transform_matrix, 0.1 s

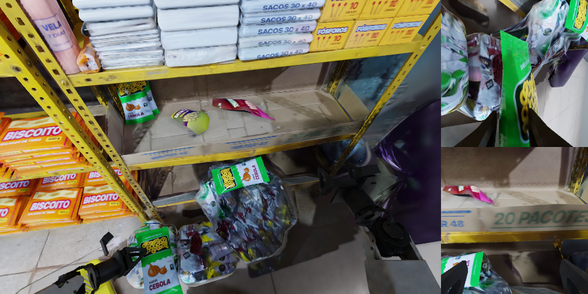R 495 -274 638, 97 17 -17, 18 -98 0, 84. L 316 323 375, 51 -64 -57, 18 -57 80, 29. Base. Camera 164 59 1182, 60 0 -80, 0 -100 0
right matrix: 0.170 0.175 0.970 0.495 0.030 -0.984 0.173 -0.274 0.985 0.000 -0.172 0.638; gripper: 0.084
left matrix: 0.837 0.184 0.515 0.316 0.518 -0.567 -0.640 0.323 0.174 0.803 -0.571 0.375; gripper: 0.029
base: 0.000 0.000 0.000

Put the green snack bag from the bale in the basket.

right matrix: 0.170 0.178 0.969 0.495 0.031 -0.984 0.175 -0.273 0.985 0.000 -0.173 0.638
left matrix: 0.836 0.196 0.512 0.301 0.522 -0.569 -0.635 0.341 0.167 0.798 -0.578 0.368; gripper: 0.024
